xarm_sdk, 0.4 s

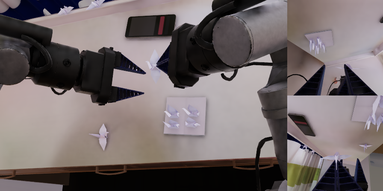R 427 -77 163, 27 63 -73, -96 16 -21, 4. L 399 -22 143, 3 -62 -79, 98 -15 16, 46. Camera 139 -222 726, 35 29 -89, -1 -95 -31
right.set_servo_cartesian([426.9, -77.4, 162.7, -163.8, 40.5, -88.9])
right.set_gripper_position(31)
left.set_servo_cartesian([399.0, -22.4, 142.7, 168.5, 36.7, 74.1])
left.set_gripper_position(375)

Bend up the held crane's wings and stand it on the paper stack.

right.set_servo_cartesian([426.9, -77.5, 162.8, -163.7, 40.5, -88.9])
right.set_gripper_position(26)
left.set_servo_cartesian([423.6, -10.5, 147.5, 166.6, 51.8, 78.1])
left.set_gripper_position(378)
